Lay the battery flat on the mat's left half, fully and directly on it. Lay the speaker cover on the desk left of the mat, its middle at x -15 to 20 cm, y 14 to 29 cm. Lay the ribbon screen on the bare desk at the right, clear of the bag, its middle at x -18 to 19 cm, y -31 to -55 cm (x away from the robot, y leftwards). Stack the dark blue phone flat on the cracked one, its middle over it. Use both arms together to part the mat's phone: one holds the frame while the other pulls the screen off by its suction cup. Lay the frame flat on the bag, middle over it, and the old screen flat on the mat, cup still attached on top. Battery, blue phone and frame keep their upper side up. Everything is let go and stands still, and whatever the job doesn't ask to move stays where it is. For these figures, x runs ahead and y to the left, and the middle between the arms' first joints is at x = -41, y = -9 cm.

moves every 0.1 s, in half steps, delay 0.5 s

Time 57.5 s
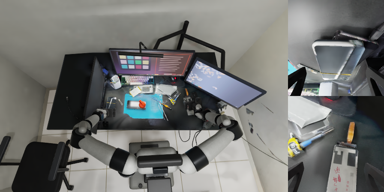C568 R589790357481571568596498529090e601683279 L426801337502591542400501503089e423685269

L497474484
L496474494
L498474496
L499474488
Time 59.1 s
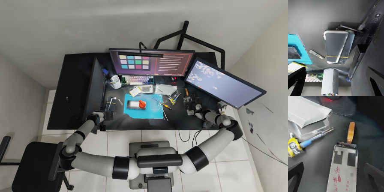C568 R589790357481571568596498529090e601683279 L426783327502591542400501503089e420676249

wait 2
L502500504500498500500e500500502
L507502516502494498500e499504510
L516504533502488494500e497510522
L527506552505482490500e496518534
L533512560503476488500e494526542
L538520564501470484500e493534550
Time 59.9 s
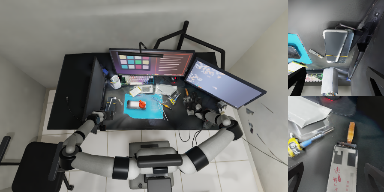C568 R589790357481571568596498529090e601683279 L426783328501590543400500503089e420676250

L544526569499464480500e493544556
L548534567493460478500e493552558
L552542563490456473500e495562558
L559550554484452469500e495572556
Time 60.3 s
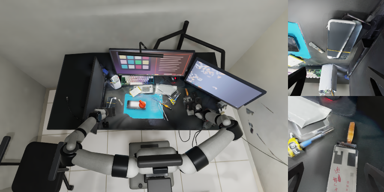C568 R589790357481571568596498529090e601683279 L431783337501589545401505491089e420679254

L564556540476450465500e495580550
L566558528470450462500e497586544
L567560516464450458500e500590536
L568560502459452454500e502594528
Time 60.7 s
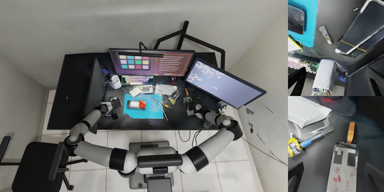C568 R589790357481571568596498529090e601683279 L441786352503590544409520465089e418688264

L568554494455454451500e505596518
L565546486453460451500e507596510
L563538480453464449500e510592503
L553530477455468449500e510586495
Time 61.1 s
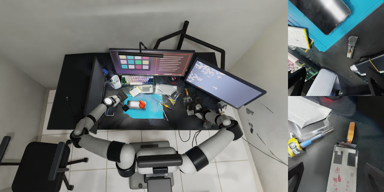C568 R589790357481571568596498529090e601683279 L455794360514594530434531432089e418704273

L543522476459472452500e511580489
L535514478463476456500e511570485
L527510478468480460500e511560485
L517508483474484466500e509550484
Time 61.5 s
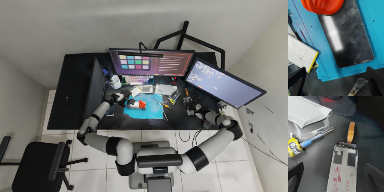C568 R589790357481571568596498529090e601683279 L469799360542590509467524409089e419721276

L509508486479488477500e509536488
L504508492487492485500e506522492
L500506496494496494500e502510496
L496506500
